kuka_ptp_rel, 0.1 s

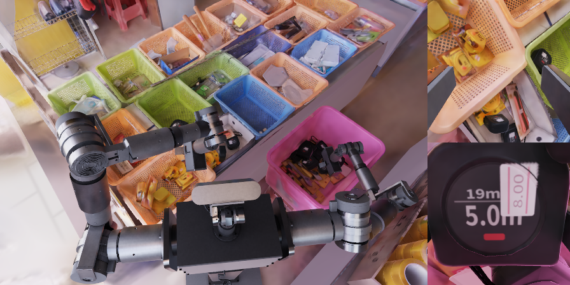R joints 132 -35 -133 -63 58 75 -93, 442 -670 -220, 12 -13 -98, 99 8 12, 70. L joints -74 103 30 -91 39 -84 12, 321 125 337, 38 40 -84, 90 4 43, 57. Camera -150 36 1176, 51 -3 -86, -9 -100 -2

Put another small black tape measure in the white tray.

R: PTP_REL {A1 -0.07, A2 0.50, A3 0.17, A4 -0.28, A5 0.35, A6 0.15, A7 -0.24}
R: GRIP(29.4)
L: GRIP(56.5)
